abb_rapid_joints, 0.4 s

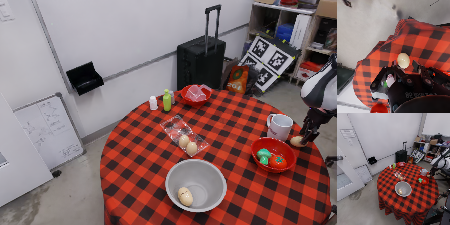R joints -46 46 5 -122 18 170 -85, 419 -348 46, 12 6 -99, -43 90 1, 60. Camera 288 468 721, 60 -50 -63, -67 -74 -4
MoveAbsJ [-45.7,46.1,4.9,-121.6,17.8,170.0,-85.0], vmax, fine, tool0;
g_MoveTo 59.7;

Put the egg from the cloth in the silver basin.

MoveAbsJ [-45.7,48.8,5.4,-119.9,17.8,171.2,-85.2], vmax, fine, tool0;
g_MoveTo 60.2;
